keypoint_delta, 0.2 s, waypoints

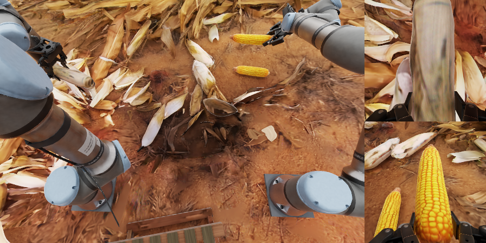R 441 712 832, -67 73 12, 18 0 98, 54. L -567 609 536, 3 100 -1, -35 0 -94, 65. Camera 1047, -3 90 43, 100 3 0

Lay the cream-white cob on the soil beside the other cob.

R518559513506499535490499457 L444545510512500536486500461
